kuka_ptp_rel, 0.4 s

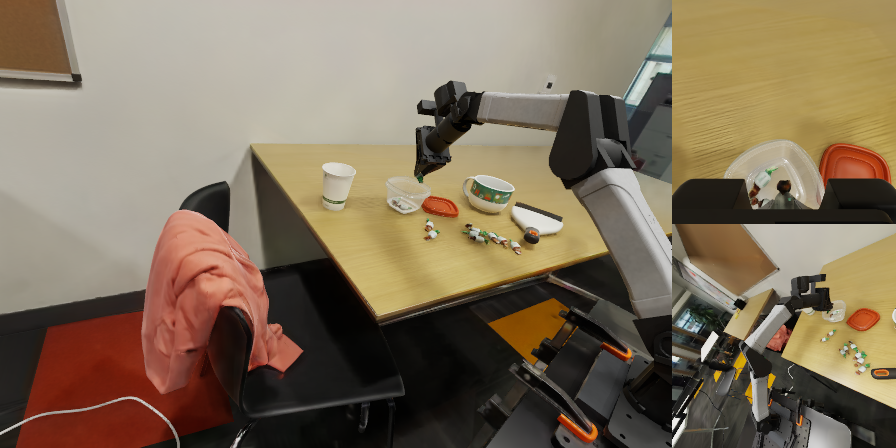R joints -20 145 135 -36 6 6, 582 -229 118, 61 -33 -72, -48 -88 1, 16. Camera 125 531 410, 60 -62 -50, -64 -75 16

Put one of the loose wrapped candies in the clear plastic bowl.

PTP_REL {A1 0.50, A2 4.55, A3 3.67, A4 0.90, A5 0.34, A6 0.37}
GRIP(10.5)
